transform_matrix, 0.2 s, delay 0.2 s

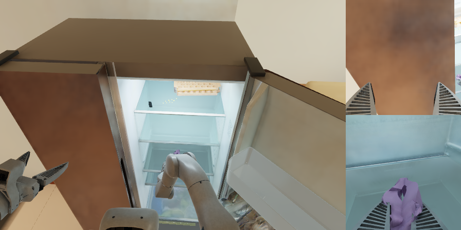R 695 -101 -240, 87 -18 -47, -23 -97 -7, 39. L 248 331 284, 93 0 -36, -11 -96 -26, 119. Camera -197 -103 851, 78 2 -63, 2 -100 0
right matrix: 0.440 -0.234 0.867 0.695 -0.170 -0.970 -0.175 -0.101 0.882 -0.071 -0.466 -0.240; gripper: 0.039
left matrix: 0.345 -0.107 0.933 0.248 -0.285 -0.959 -0.004 0.331 0.894 -0.264 -0.361 0.284; gripper: 0.119

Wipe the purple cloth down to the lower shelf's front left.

right matrix: 0.515 0.013 0.857 0.700 -0.081 -0.995 0.063 -0.019 0.854 -0.102 -0.511 -0.239; gripper: 0.000
